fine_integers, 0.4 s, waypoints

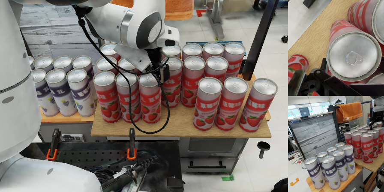R 523 -177 261, 2 0 -100, 70 72 1, 88. Camera -131 -209 908, 66 6 -75, 5 -100 -4
52263,-17683,26126,11766,28974,139,8818

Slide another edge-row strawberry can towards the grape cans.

51310,-17320,27823,11833,29263,139,8880
